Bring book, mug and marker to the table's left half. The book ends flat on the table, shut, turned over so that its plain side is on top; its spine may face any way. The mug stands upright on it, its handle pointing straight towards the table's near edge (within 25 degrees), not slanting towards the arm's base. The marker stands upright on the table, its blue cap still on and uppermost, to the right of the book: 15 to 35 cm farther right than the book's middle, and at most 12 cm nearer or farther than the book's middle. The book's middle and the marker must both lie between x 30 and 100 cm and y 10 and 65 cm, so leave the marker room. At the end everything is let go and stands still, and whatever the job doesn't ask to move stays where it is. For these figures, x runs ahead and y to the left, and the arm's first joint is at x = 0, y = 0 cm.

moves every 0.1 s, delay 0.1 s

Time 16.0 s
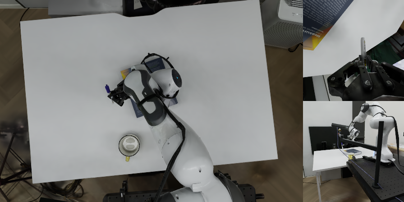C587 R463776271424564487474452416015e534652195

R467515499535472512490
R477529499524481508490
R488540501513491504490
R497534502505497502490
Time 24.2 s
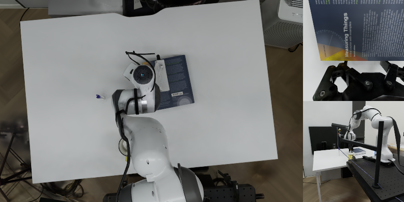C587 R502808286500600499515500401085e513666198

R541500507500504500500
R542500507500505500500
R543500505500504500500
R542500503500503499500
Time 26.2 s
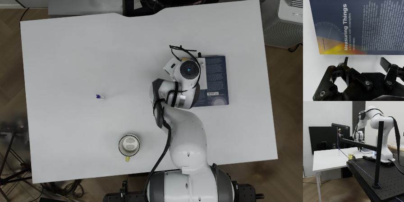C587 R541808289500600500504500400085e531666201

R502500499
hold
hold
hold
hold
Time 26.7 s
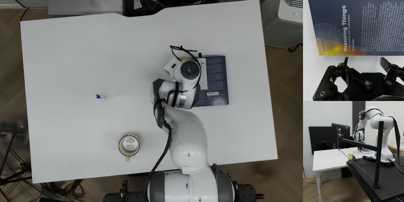C587 R542808289500600500504500400085e531666201

R513499498
R526498497
R537499495
R540500495
R529501496500499499500
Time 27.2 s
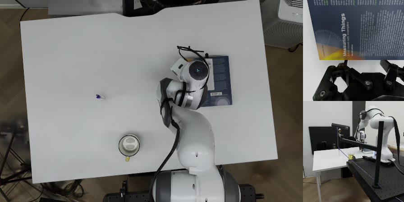C587 R551808288499600500504500400085e535665201

R528500496
R529500496500498499500
R527500496
R534500495500498500500
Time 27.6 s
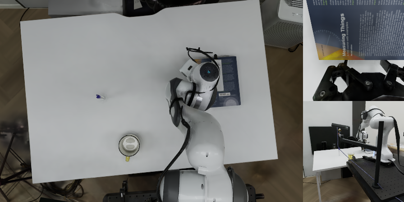C587 R560808286500600499506499400085e540665200

R534500494500497500500
R525500496
R531500496500498499500
R532501495500497499500
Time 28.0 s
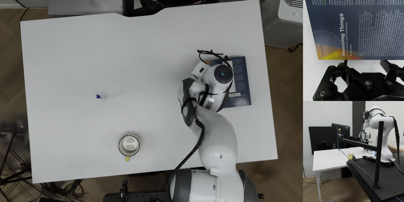C587 R571808284499600499509499400085e546665200

R527501496
R533501496500498499500
R534501496500496499500
R526501497500497500500
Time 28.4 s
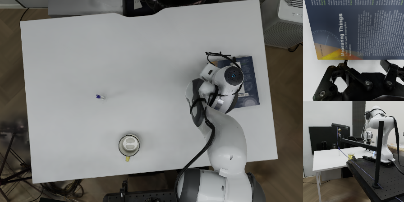C587 R581808282499600499513499401085e551665199

R532501497501497500500
R534501496501496500500
R528501497501496499500
R532501497500496499500
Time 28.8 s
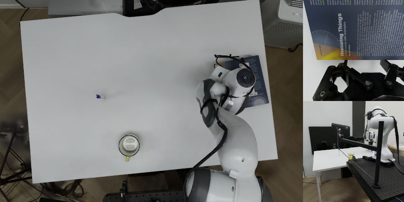C587 R591808280499600499518499402085e556666198

R533501497500495499500
R538501498500494499500
R542501498501495499500
R535501498500496500500
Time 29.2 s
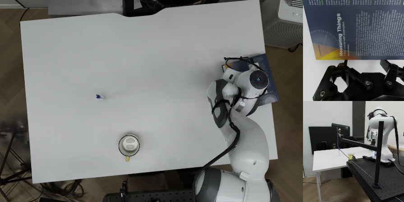C587 R603808279499600499525499403085e562668196

R527501500501496500500
R519501501501497499500
R518501501501497499500
R517501501
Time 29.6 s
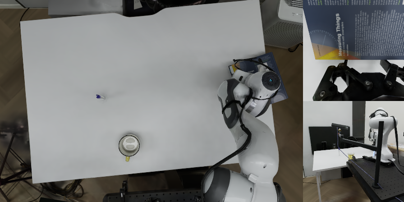C587 R611808278499600499529499404085e567671195

R519501501500498499500
R517501501501498499500
R513501501
R512501501501498499500
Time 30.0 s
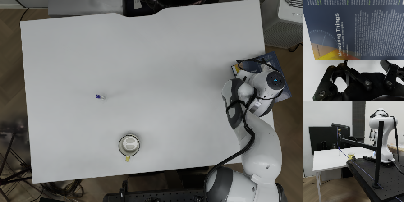C587 R615808278499600499532499405085e569672195

R514501501
R515500501
R512500501
R509500501
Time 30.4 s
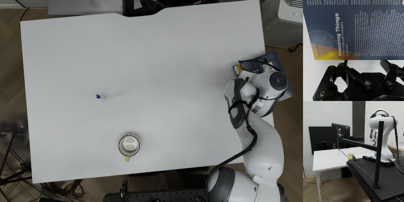C587 R618808278499600499533500406085e570673194

R507501501
R506500501
R506500501
R506500501
R506500501
R506500501
R505500500
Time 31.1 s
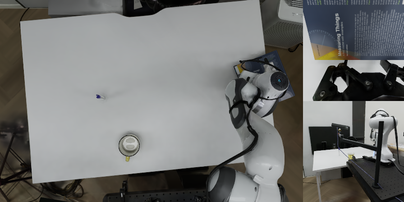C587 R619808278499600499533499406085e570673194

R505500500
R505500500
R505500500
R505500500
R504500500
R505500500
R505500500
R504500500
R505500500
R494497496
R483493492
R483470492500502499500
R487449495500505500500
R502454496499525500500
